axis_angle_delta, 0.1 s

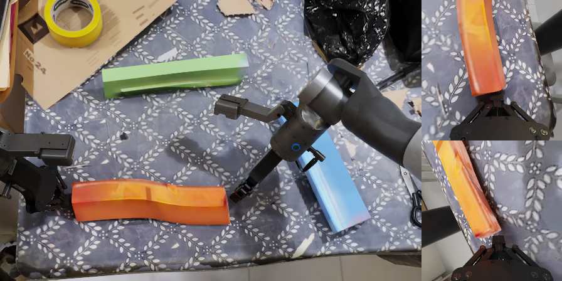R 344 -123 25, -42 49 -77, 64 -44 -63, 0. L 339 175 32, -31 -56 -77, -95 17 26, 0. Camera 160 -1 883, 32 -9 -94, -4 -100 8

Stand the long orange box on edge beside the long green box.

right position: -0.1 0.2 0.2; rotation: 0.78 0.17 0.60 0.4
left position: -0.1 -0.5 0.1; rotation: -0.75 -0.19 -0.63 0.6
